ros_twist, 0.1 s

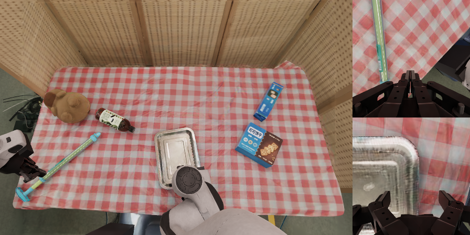R 292 -63 39, -1 2 -100, -97 -23 1, 80. L 291 457 161, -19 -21 -96, -66 -70 29, 2. Camera 267 -36 884, 36 2 -93, 8 -100 0

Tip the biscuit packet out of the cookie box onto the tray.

right_twist: {linear: {x: 0.082, y: -0.047, z: 0.095}, angular: {x: 0.03, y: 0.02, z: 0.01}}
right_gripper: {position: 0.085}
left_twist: {linear: {x: 0.024, y: -0.113, z: 0.021}, angular: {x: 0.03, y: 0.04, z: 0.01}}
left_gripper: {position: 0.000}
